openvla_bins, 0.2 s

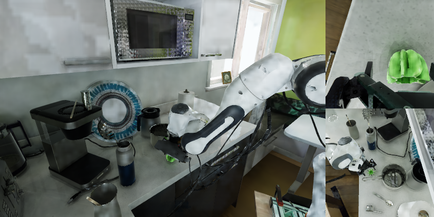R 54 264 853, -5 78 63, -86 -35 37, 85. Camera 586, -1 -93 -36

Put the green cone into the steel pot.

128 129 129 128 128 128 250
